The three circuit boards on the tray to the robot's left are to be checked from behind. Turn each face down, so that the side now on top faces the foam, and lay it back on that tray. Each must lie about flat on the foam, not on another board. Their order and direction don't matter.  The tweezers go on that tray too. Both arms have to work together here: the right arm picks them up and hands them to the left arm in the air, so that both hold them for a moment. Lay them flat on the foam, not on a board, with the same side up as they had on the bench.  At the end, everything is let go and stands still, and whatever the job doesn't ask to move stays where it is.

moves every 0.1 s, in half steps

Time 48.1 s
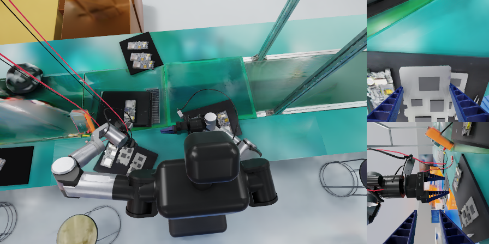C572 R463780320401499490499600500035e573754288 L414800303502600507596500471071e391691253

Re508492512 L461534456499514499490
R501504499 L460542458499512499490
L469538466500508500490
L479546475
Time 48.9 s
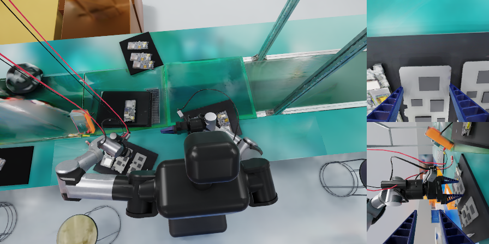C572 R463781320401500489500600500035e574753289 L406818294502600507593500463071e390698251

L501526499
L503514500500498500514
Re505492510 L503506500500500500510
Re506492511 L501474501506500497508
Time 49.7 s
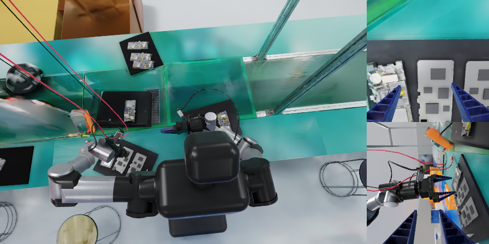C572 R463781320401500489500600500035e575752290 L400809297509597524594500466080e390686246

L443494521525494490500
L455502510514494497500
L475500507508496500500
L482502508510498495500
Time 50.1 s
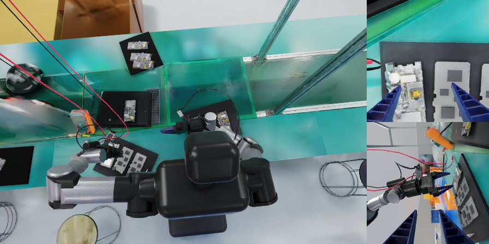C572 R463781320401500489500600500035e575752290 L393809299511593535595500468080e390685244

L476502511511498497500
L467504516514494497500
L467504516515494495500
Re503494508 L468504511514494497500e499548445
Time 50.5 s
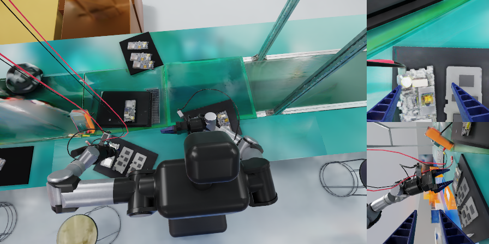C572 R463780320401499490499600500035e575752291 L388810303514589544595500470080e390690240

Re503494511 L475510504511496497500
L483514504507496498500
L490514505506496497500
L495510506
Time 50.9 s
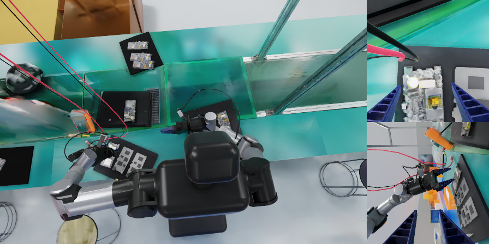C572 R463781320401500489500600500035e576751291 L385812303514587548596500472080e390698233

L494510503504498498500
L495510506e506534479
L494510503504498498500
L495506506
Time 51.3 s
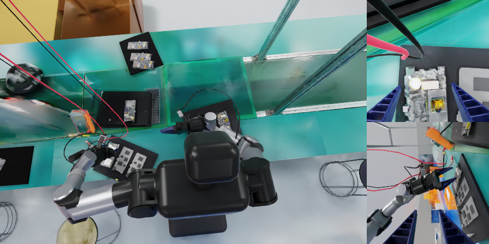C572 R463781320401500489500600500035e576751292 L384814304514585550596500472080e391704229

L499504501
Le504510493
Le504510493
hold
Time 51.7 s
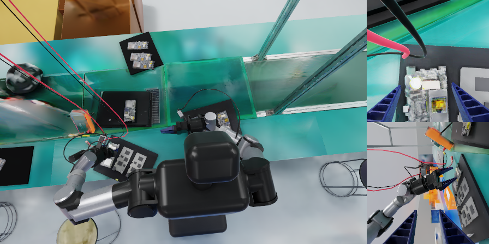C572 R463781320401500489500600500035e576751292 L383815304514585550596500472080e392705228

hold
hold
hold
L499516501
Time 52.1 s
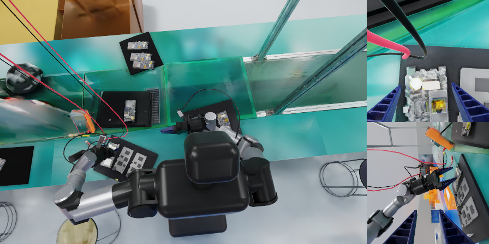C572 R463781320401500489500600500035e576751292 L383815304514585551596500473080e392706228

L499530501
L499528501
L499518501e514542485
L497510500500500500460e515536481
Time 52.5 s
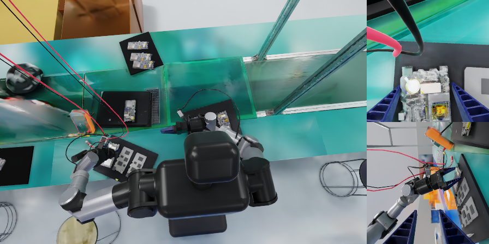C572 R463781320401500489500600500035e576751292 L384820304515585550596500472075e394713227

L496500502501498499460
L496498502501500501460
L499500501501500501460
L503470503496506502460
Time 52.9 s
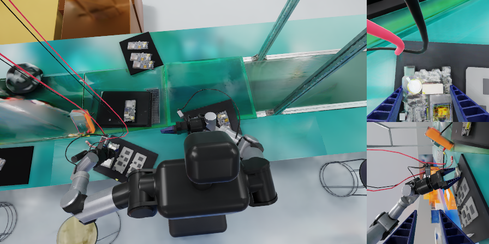C572 R463781320401500489500600500035e576751292 L383820303515585550596500472071e394713226

L507440504489512503490
L505444507490512505490
L526458510492506503490e491458510
L543458515490502502490e491450519
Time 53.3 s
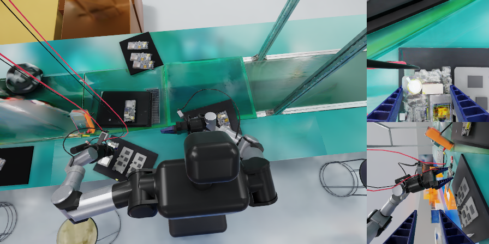C572 R463781320401500489500600500035e576751292 L386809305515589543595500468071e391702230

L555448526492504503490
L533468514494504503490
L542482514496502502490
Re502494510 L552480520493496502490
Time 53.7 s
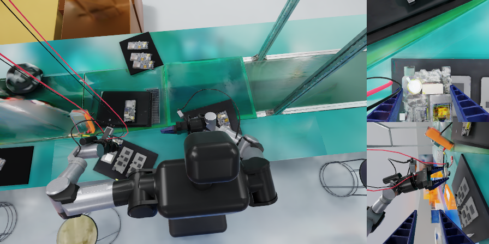C572 R463780320401499490499600500035e576751292 L395803309513592538595500468071e390692236

Re502494510 L565470533496498502490
L545480519
L545480519501494499490
L553476522504484498490
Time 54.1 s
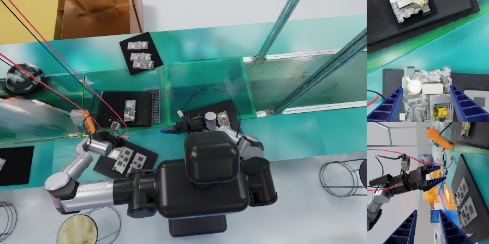C572 R463781320401500489500600500035e576751293 L405798313510592538597500474071e390690239

L566470531507484498490
L546480521506492500490
L546478524507490498490
L555474526507484498490
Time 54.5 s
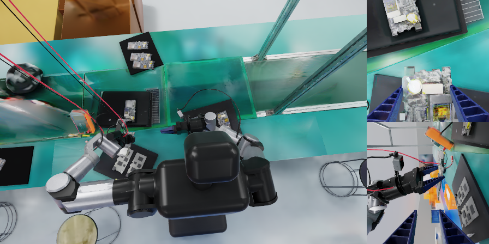C572 R463781320401500489500600500035e576750293 L415794318506590542599500485071e390694239

L568468533508484497490
L546478524507490498490
L546478524506490500490
L553476525506484500490
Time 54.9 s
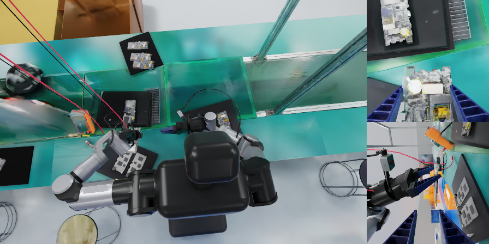C572 R463781320401500489500600500035e576750293 L425789323501589546600500496071e390704241

L568468533510484498490
L546478521507490498490
L548480519506490500490
L556480522507486501490
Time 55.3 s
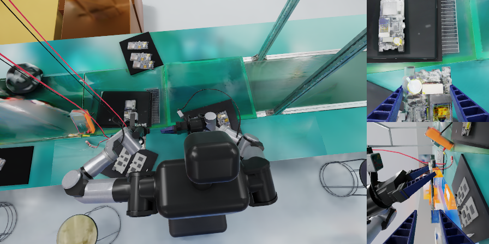C572 R463781320401500489500600500035e576750293 L435785327496586550600501507071e393716247

L573476527508486500490
L549484518506490500490
L552488515
L553494511
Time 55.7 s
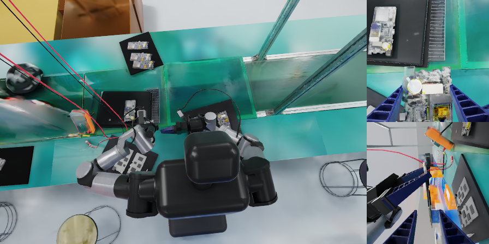C572 R463781320401500489500600500035e577750293 L446782331493585552599500513071e400727257

Re502494510 L556494510
Re502494510 L544494508
L526496505
L520498505
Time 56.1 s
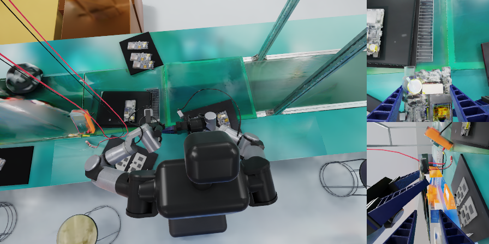C572 R463781320401500489500600501035e577750294 L454781332493585553599500513071e404732264

L520500505e505490527
L521500503e501486528
L516498504
L514498502
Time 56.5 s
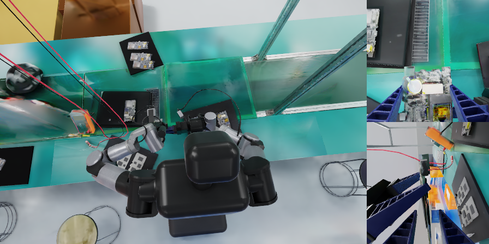C572 R463781320401500489500600500035e577750294 L457781332493585553599500513071e406731268

L513498504
L511500502e499486518
L511500502e498480520
L509500502
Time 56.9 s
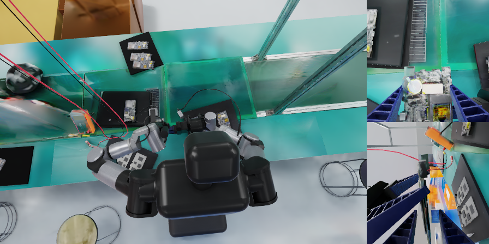C572 R463781320401500489500600500035e577750294 L460781333493585553599500513071e406729271

R499500501500500500465 L507500501
R499500501500500500465
R500500500500500500478 Le493484507
R500502500500500500495 Le493484507
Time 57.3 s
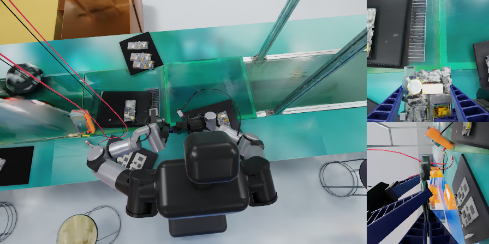C572 R463780320401500489500600500006e577750294 L460781332493585552599500513071e406728272

R500502500500500500495
R500502500499500499495
hold
L501498501500502500533
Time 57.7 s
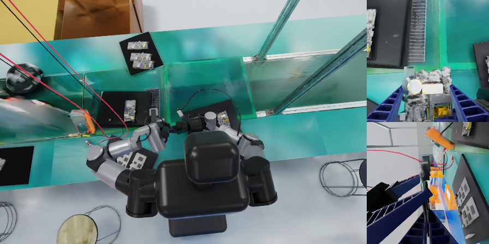C572 R463780320401500489500600500005e577750294 L460781333493585553599500513073e406728273

L501498501500502500533
L500500500500500500528
L497502497500498500508
hold
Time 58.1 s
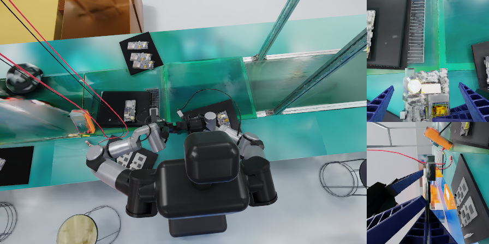C572 R463781320401500489500600500005e577749294 L461781333494584553599500512102e406727273

hold
hold
R500498500467500497496 L499492499
R500498500433500493496 L500482500
R500504497410498491496 L502470504
